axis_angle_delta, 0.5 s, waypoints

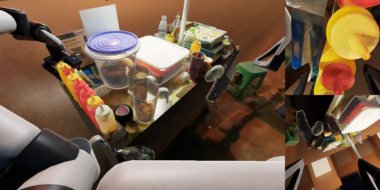R 320 -248 339, 78 2 -63, 29 88 39, 89. L 533 395 174, 0 0 -100, -86 52 0, 89. Base. Camera 65 60 516, 70 1 -71, 1 -100 0

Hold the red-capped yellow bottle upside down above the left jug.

right position: 0.0 0.0 0.0
left position: -0.1 0.1 -1.3; rotation: 0.42 0.57 0.71 0.1; gripper: 4.8
base: 0.0 0.0 0.0
